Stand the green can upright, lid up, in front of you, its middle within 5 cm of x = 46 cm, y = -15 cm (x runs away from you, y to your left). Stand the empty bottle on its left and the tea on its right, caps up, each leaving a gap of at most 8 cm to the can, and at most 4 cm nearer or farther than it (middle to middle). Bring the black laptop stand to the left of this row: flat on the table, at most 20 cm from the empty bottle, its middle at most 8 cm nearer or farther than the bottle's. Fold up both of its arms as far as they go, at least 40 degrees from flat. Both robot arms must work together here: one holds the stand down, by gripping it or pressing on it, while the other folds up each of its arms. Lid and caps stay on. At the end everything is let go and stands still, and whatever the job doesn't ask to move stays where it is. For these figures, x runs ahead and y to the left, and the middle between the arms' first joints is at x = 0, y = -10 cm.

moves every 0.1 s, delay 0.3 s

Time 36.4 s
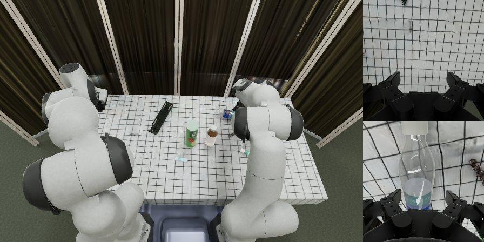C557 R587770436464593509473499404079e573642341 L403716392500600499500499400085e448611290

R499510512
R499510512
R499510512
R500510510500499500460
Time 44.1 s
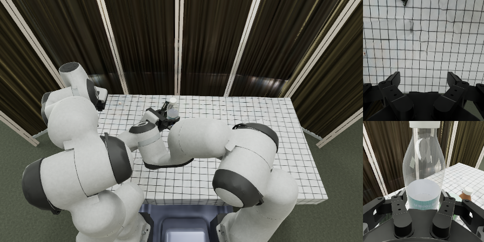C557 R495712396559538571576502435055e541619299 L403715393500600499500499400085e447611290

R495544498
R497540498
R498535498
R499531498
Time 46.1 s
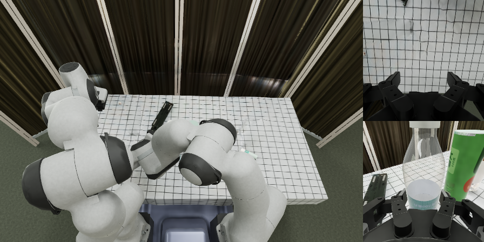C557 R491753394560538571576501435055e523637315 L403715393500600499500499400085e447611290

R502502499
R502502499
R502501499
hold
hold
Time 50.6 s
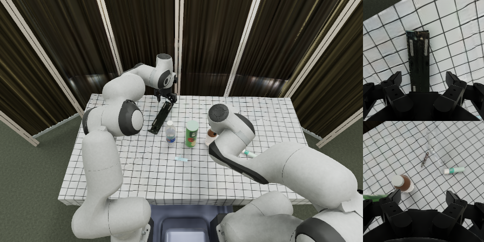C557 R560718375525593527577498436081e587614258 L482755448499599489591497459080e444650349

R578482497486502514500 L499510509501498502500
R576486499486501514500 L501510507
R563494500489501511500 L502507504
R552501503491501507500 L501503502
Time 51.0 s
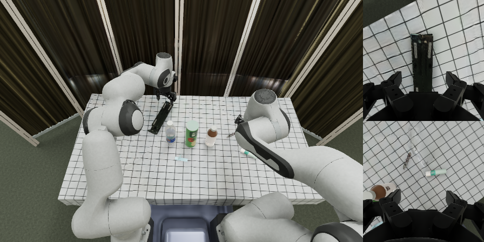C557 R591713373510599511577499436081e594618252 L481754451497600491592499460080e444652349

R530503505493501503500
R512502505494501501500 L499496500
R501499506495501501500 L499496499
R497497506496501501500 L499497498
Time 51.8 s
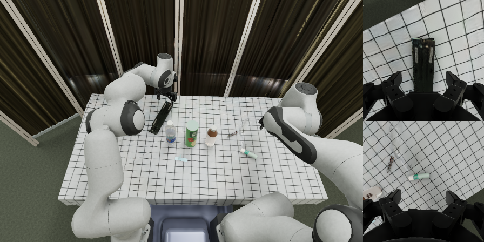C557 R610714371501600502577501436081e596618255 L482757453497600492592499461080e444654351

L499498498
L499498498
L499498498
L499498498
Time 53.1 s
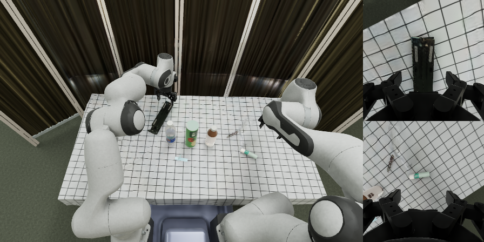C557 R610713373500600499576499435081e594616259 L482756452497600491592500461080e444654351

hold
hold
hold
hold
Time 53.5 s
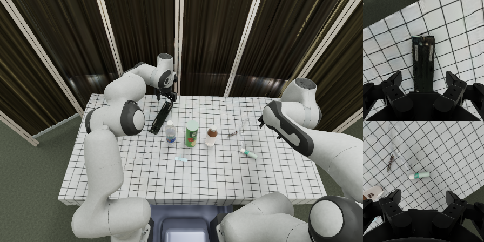C557 R610713373500600499576499435081e594616259 L481756452496600491592500461080e444654351

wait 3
R499501498
R499501498
hold
hold
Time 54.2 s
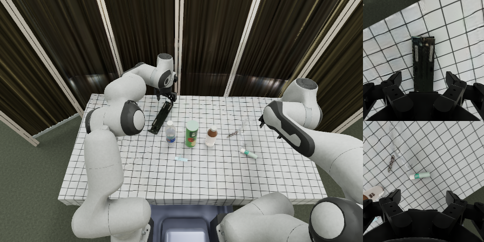C557 R610712373500600500576500435081e595616258 L481756452496600492592500461080e444654350

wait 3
L500515500
L500530501
L500530501
L501537501
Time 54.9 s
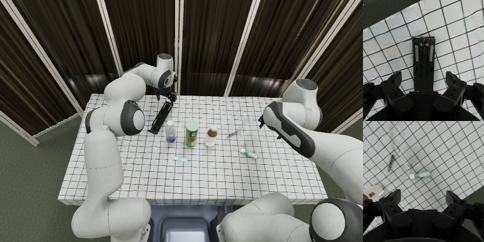C557 R610713372499600500576500435081e595616258 L481757452497600492592500461080e444654351

L502539502
L503536503
L504533503
L504524504
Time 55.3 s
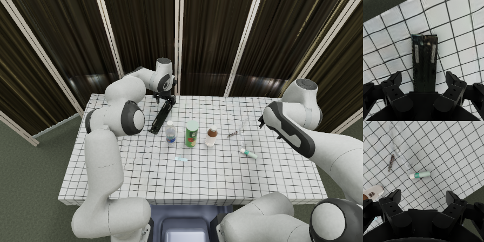C557 R610713372499600500576500435081e595616258 L480764451497600491592499461080e444656351

L504517505
L503511506
L503508506
L502507506
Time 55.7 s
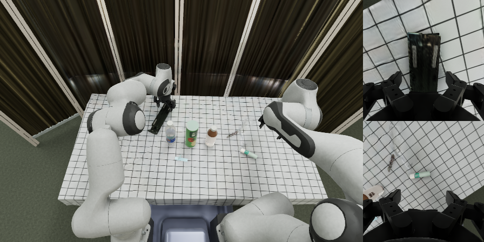C557 R610713372499600500576500435081e595616258 L480772450498600491592498461080e444659353

L502507506
L502507506
L503507506
L503507506
L503507506
L502506506501499501460
L501504506501499500460
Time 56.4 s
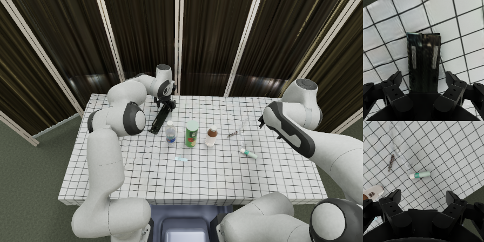C557 R610713372499600500576500435081e595616258 L480773450498600491592498461080e444660353

L500502505501498500460
L499500503500498500460
L499501501500498500460
L500500500500499500460
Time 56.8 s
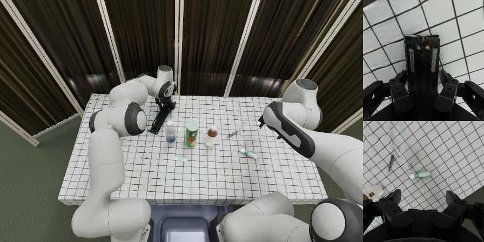C557 R610713372499600500576500435081e595616258 L481775451497600492592499460058e445661354

L500500500500499500460
hold
L500497500
L500493499
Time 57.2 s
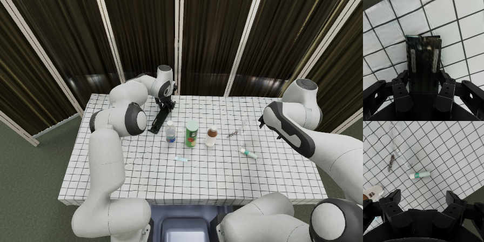C557 R610713372499600500576500435081e595616258 L481775451497600492592499460055e445661354

L500486499
L500479499
L500473498
L501468496
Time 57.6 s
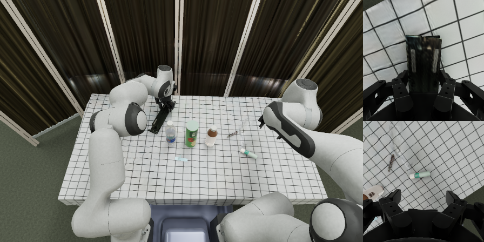C557 R610713372499600500576500435081e595616258 L481775452497600492592499461055e445661354

L501471493
L501476491
L501483490
L501487489
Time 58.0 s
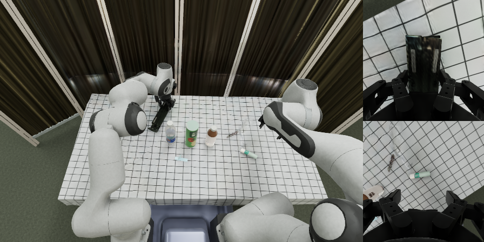C557 R610713372499600500576500435081e595616258 L480771454497600494592500462055e445661354

L502489489
L502489489
L502489490
L501491491
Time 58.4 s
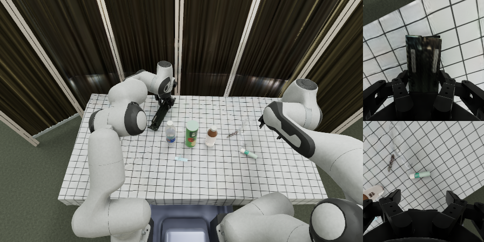C557 R610713372499600500576500435081e595616258 L480769454497600494592501462055e445659353

L500494493
L499498494
L498501496
L497503498
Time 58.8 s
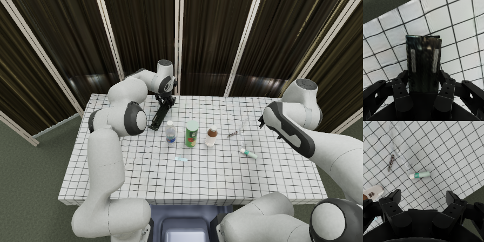C557 R610713372500600500576500435081e595616258 L481766452497600492592500462055e445658353

L498503501
L499502503
L501500504
L502500504
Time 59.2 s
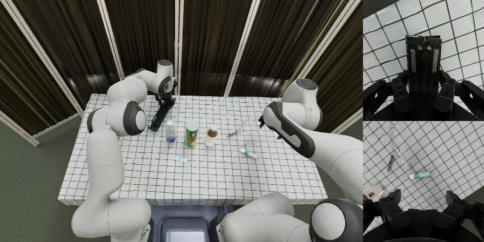C557 R610713372500600500576500435081e595616258 L481766450497600491592500461055e445656352

L502500503
L502500502
L502501502
L502501501
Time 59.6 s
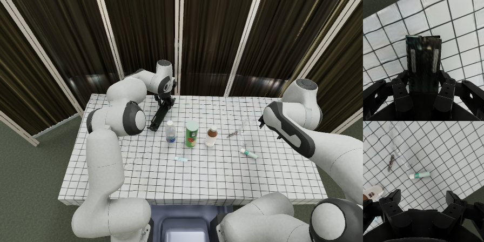C557 R610713372500600500576500435081e595616258 L480766451497600491592499461055e445656352

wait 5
R479502501499494498492 L487497488500493500490
R457503501498489497492 L472494475500487500490
R433508500496482495480 L454493458500479501490
R416514499495477493487 L438490444500473502490
R411520498495473492476 L432491436499471503490
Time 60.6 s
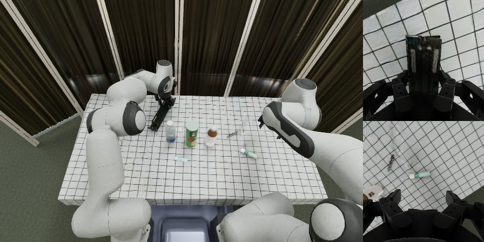C557 R608712373501600499578499437077e594616258 L480766451499600492593498463055e444655351

R412524497495472491487 L432492431499471503490
R417528498496471490476 L442496436499474503490
R421532500496470489487 L451499442500476503490
R422536503497469488476 L463502452500480502490
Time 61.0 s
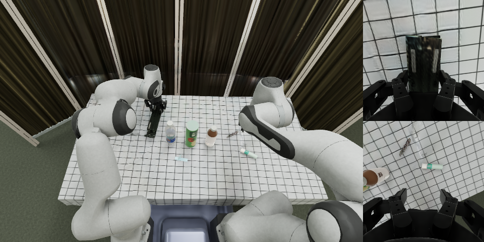C557 R584714373508600497590491457055e593615261 L465766440502600491599497486055e437645345

R422540506497468487485 L471505460500483502490
R422543507498467487476 L479508470500488502490
R422544508499466487487 L484511477501491502490
R422544510499466487476 L491512485501494501490
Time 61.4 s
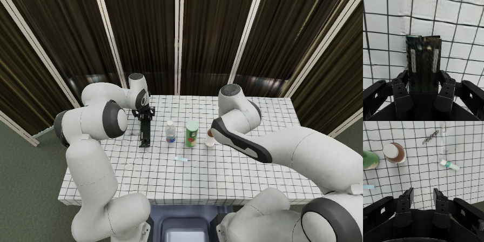C557 R559719370520598499597480486031e589613268 L450767425503600491600498509055e433636336

R421543511500465487487 L495512490501496501490
R420544512501465487488 L497511494
R419545513502465487500 L498511497
R419547512503465487500 L498511499
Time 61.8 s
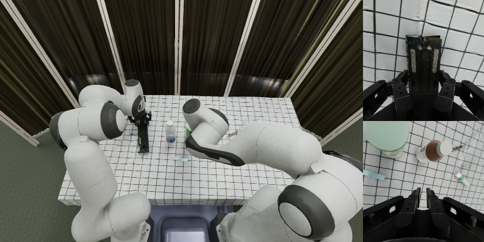C557 R535728369531595509593468518006e577611279 L446771420503600491599499516055e432634334

R418548512504465488500 L498512500
R417550511505466489499 L499511500
R416551510505467490499 L499509500
R416553510506467491499 L499507500
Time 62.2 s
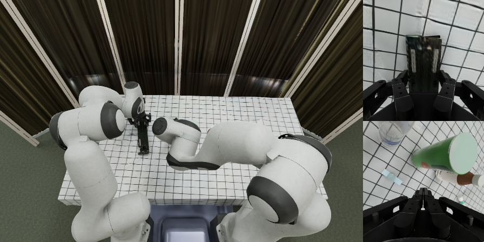C557 R512737370537589526576454547001e560612288 L446773418503600492599498516055e432634335

R415554511507468492499 L499506501
R415555511507468493499 L499506501
R415556512508468493499 L499505501
R424553512506473495499 L499504501
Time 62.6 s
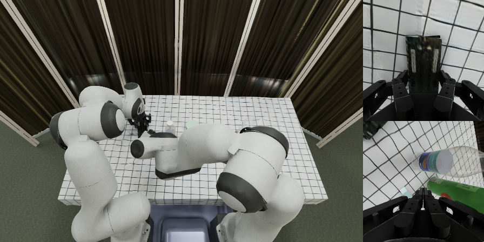C557 R488746372533582547550443565001e543617295 L446774418503600492599498517055e432635335

R432550512505477496499 L499503501
R447544512502485497499 L499503501
R458537512500491498499 L499503501
R473530508499495499499 L499503501
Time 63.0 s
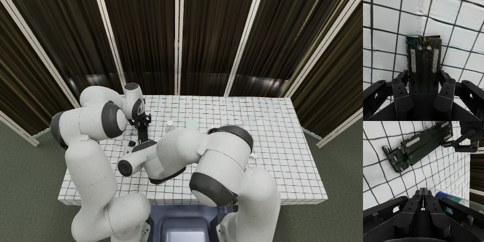C557 R465756375520574564524433570001e528626300 L446775418503600492598499518055e432635335

R483524505498496499499 L499503501
R491521501498497499499 L499503501
R494519499498497499499 L499503501
R495518498497497499499 L499503501
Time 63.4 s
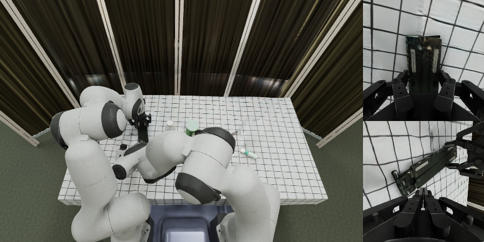C557 R454762378516572568518430570001e520633303 L446775418503600492598499518055e432635335

R496519497497498499499 L499503501
R497517498498498499499 L499503501
R498514500 L499503501
R498508501 L499503501
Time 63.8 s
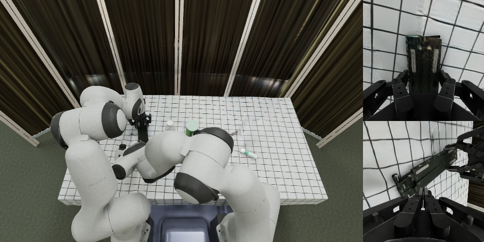C557 R453764378515572567517431570001e519635304 L446775418503600492598499518055e432635335

R498502502 L499503501
R499497502 L499503501
R500495501 L499503501
R501496500 L499503501
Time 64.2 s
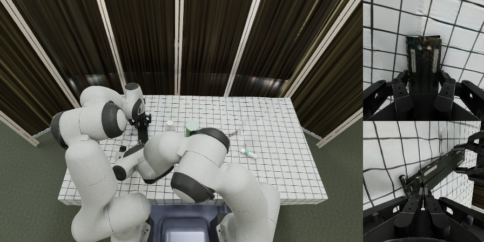C557 R452768378515573566516432572001e517637305 L446775418503600492598499518055e432635335

R502497498 L499503501
R502497498 L499503501
R502497498 L499503501
R503497499 L499503501
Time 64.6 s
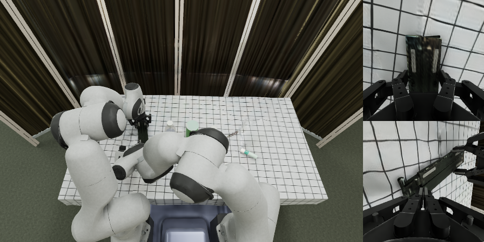C557 R452768378514573567515432571001e517637305 L446775418503600492598499518055e432635335

R503497499 L499503501
R503497499 L499503501
R502498498 L499503501
R502498498 L499503501
R503498498 L499503501
R503499498 L499503501
R502499498 L499503501
L499503501
L499503501
L499503501
L499503501
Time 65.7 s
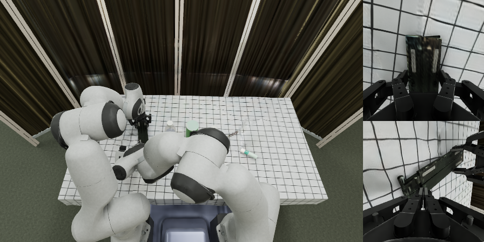C557 R453767378514573567515432571001e517636304 L446775418502600492598499518055e432635335

R500506501 L499503501
R501512502 L499503501
R501515502 L499503501
R500517502 L499503501
R498518503 L499503501
R497519504 L499503501
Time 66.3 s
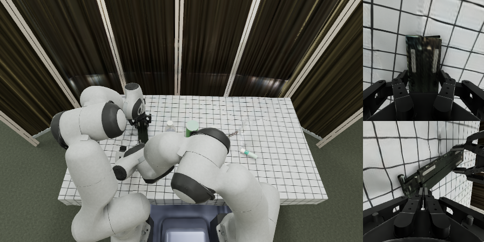C557 R453767378514573567515432571001e517636304 L446775418502600492598499518055e432635335

R497521504 L499503501
R496522503 L499503501
R496523503 L499503501
R495523504 L499503501
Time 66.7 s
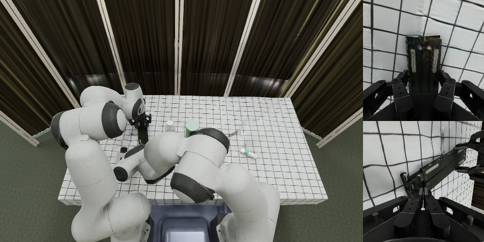C557 R454769377514573567514432572001e517637305 L446775418502600492598499518055e432635335

R494519505 L499500500
R494516505 L500498499502500500490
R494516505 L500494499505500501490
R494516505 L500490498508500501490
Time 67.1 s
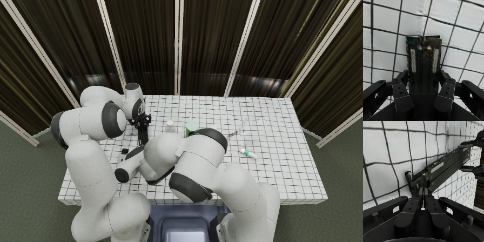C557 R455772376515573567514432572001e516638305 L446775418502600492598499518055e432635335

R494516505 L500483496512500502490
R493516504 L500476493515500502490
R493516504 L500467489518500503490
R494516503 L500461485519500504490
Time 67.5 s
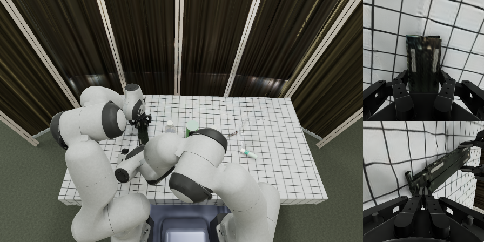C557 R455772377514573567515432571001e516638305 L446775419502600496598499518055e433634334

R494516503 L501457481519500504490
R494516502 L502455477518500504490
R494516502 L502456473516500504490
R494516502 L502457469514499504490
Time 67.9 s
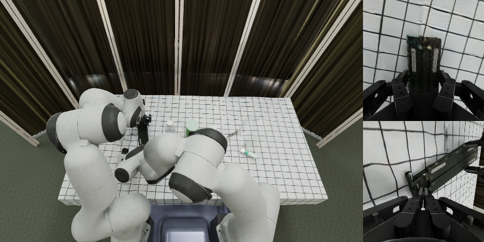C557 R455772377514573567515431571001e516638305 L446770419501599513598497518055e435629329

R494516502 L503460467512499503490
R494516502 L503464465510499502490
R494516502 L503469464508499502490
R494516502 L503473464506499501490
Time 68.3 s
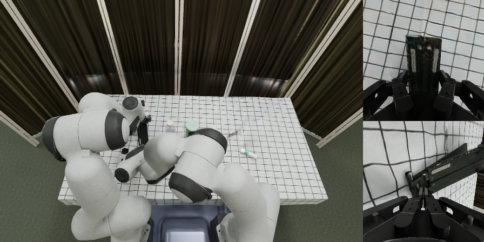C557 R455772377514573567515431571001e516638305 L446760416498595531599497516055e439622320

R494516503 L503477465504499501490
R494516503 L503481466503499501490
R494516503 L503485469
R494516503 L502488471501499501490
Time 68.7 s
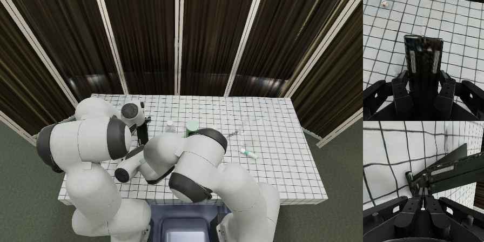C557 R455772377514573567515431571001e516638305 L447751410496591541599497516055e442617310

R494516503 L502491474
R494516503 L502493476
R494516503 L502496479
R494516503 L502497481
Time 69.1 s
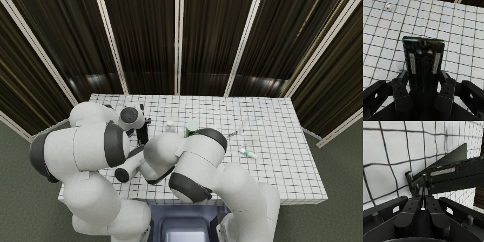C557 R455772377514573567515431571001e516638305 L448747406496590544599497516055e442615305

R494516503 L502498482
R494516503 L501499482
R494516503 L501499482
R494516503 L501499482
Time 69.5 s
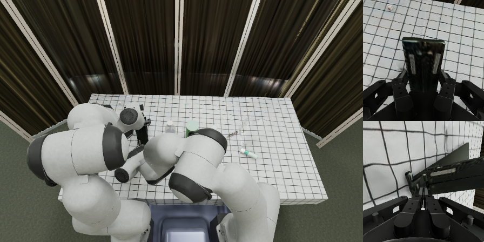C557 R454772377514573567515431571001e516638305 L448746405496589544599496517055e442614303

R494516503 L501499482
R494516503 L501499482
R494516503 L501500491499500501525
R494516503 L500500500499500501525
R494516503 L500500500499500501525
R494516503 L499500500499499501518
R494516503 L498491497499499501507
R494516503 L498482495
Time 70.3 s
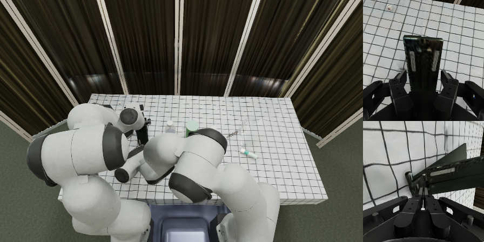C557 R454772377514573567515431571001e516638305 L448746405496589544599496516075e442614303

R495516503 L499464488
R495516503 L499448480499501503500
R498504502 L497432472493502502500
R501492500 L495423466487502501500
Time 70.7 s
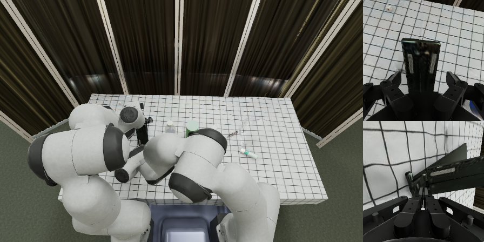C557 R454772377514573567515431571001e516638305 L449744406497590544598495518081e443614301

R499484492 L491418464481502498500
R497475484 L489417466479502496500
R499456471496500501499 L485426471477503495500
R504441459492501500499 L484438476476503495500
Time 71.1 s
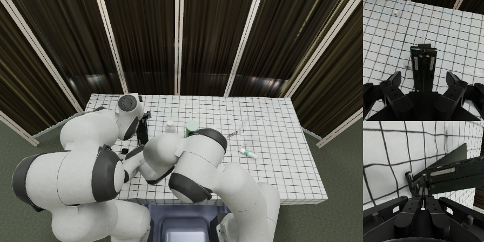C557 R454772377514573567515431571001e516638305 L448728402494593537598499519081e442611284

R521424460486502500499 L486457482478503495500
R536413466482502501499 L489472487480503496500
R551409476481502502499 L496486493486503496500
R560411483480501503499 L501496498491503497500
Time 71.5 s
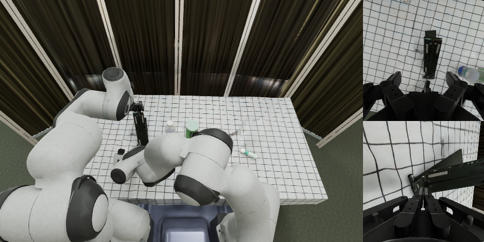C557 R451762370512576564516435574001e522632301 L442706393497599515598500520081e437611269

R564416485480501503499 L504501501494503497500
R563421483479500504499 L506502500495504497500
R562424483480500504524 L505501499496504497500
R561426482479500504524 L504499498496503497500
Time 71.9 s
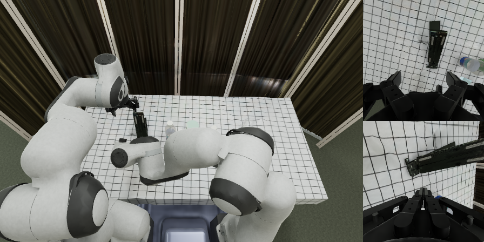C557 R461736365510586550518449584001e543617293 L439701391498600504598501520081e437611271

R563428483479500504540 L503498499497502498500
R563430484478500505540 L501498500
R564437485477499505540
R562442486476499506540
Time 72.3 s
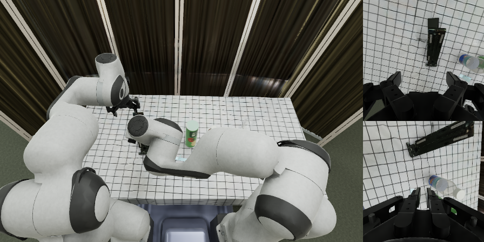C557 R478712364507594532520467592019e565611281 L440701391500600501598500518081e437611273

R553461487479499506537
R544479487482499506525
R524494487488498504513
R509500487491498503500
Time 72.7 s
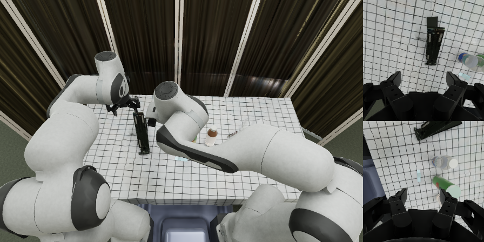C557 R499693363505599513522486597065e581611272 L440701391501600500598500517081e438611274

R498502486493498502500
R496502486494498502500
R495501487495498502500
R495501487495498503500
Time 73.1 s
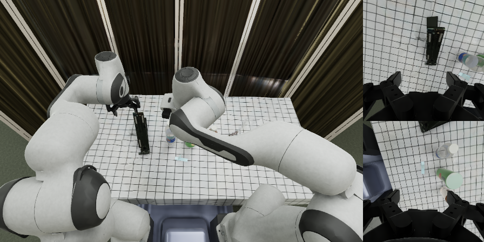C557 R508689363503600505523495597085e586612270 L440701391501600500598500517081e438611274

R496500490496498502500
R498499493497499501500
R500499497
hold
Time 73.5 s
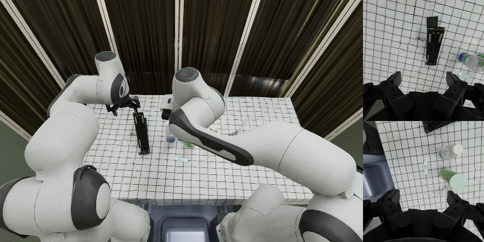C557 R507690361501600502521498598085e586612270 L440701391501600500598500517081e438611274

R501498501
R501498501
R501498501
hold
